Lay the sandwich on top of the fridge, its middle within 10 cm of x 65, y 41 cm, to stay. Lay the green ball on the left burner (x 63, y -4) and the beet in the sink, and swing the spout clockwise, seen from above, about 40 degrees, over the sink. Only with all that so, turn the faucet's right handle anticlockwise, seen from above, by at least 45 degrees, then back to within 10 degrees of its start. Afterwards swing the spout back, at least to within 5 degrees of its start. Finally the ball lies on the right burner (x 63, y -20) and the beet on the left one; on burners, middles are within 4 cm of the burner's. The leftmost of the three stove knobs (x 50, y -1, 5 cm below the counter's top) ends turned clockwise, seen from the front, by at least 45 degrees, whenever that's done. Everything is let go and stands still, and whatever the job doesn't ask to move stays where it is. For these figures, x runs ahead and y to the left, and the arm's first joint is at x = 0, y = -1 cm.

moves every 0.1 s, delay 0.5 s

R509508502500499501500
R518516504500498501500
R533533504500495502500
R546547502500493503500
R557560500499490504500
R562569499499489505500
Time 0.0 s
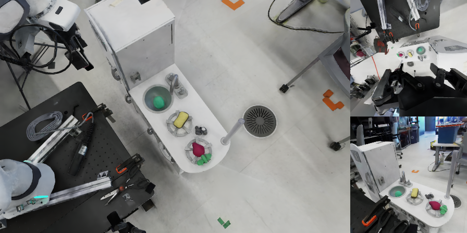C572 R434682356525596490466518592087e347601268

R563573500499488506500
R562574501499487506500
R562573502500487506500
R563572504500487505500
R564571505500487505500
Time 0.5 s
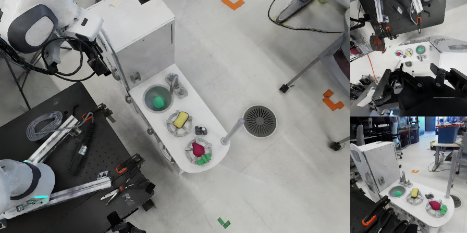C572 R450700356522597493458516589087e360600275

R564573506500487505500
R562576507500487505500
R561578507500487505500
R558581507500487505500
R556583507500487505500
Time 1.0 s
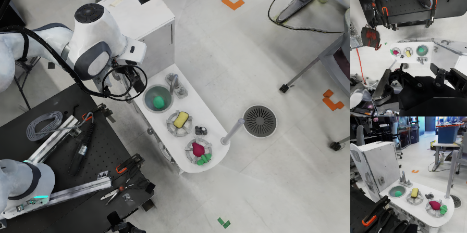C572 R468725355517598496446513583087e384602285

R552586508500487505500
R550588508500487504500
R546590507501486504500
R543591506501486504500
R539589505501487503500
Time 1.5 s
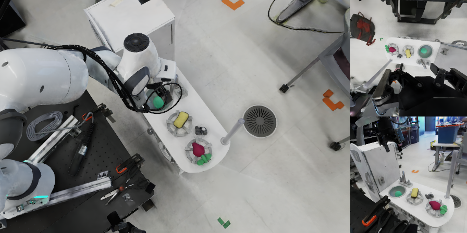C572 R485754354510599498434509575087e411616294

R536586504501488503500
R532576504501489502500
R528567504501490501500
R524553503500492500500
R521541503500493500500
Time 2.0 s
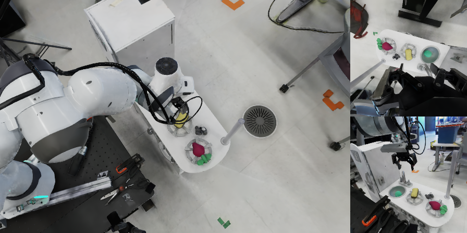C572 R496785355503600499423503564087e432638299

R517527501500494499500
R514517500500496499500
R511508499500497499500
R510503499500497499500
R509500499499497499500
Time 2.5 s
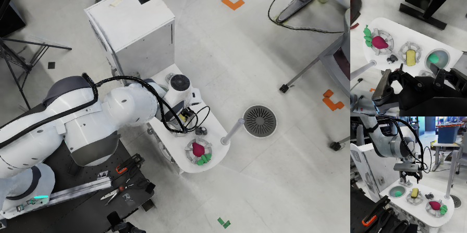C572 R501810355498600500418499557087e442659301

R509500499
R508500499
R507500499
R505501499
R503501499
